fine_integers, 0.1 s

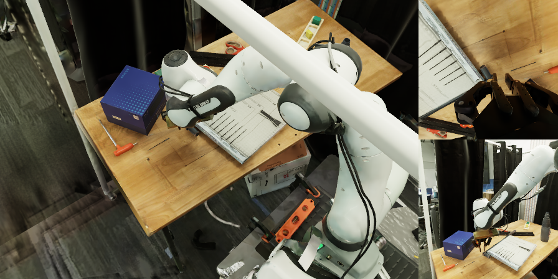R 602 101 101, 1 -1 -100, 49 87 -1, 20. Camera -41 552 1234, 40 -36 -84, -67 -74 -1
60209,10081,10124,7900,30242,-160,2008

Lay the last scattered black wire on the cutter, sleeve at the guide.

63618,13305,9041,14983,27616,-79,2015
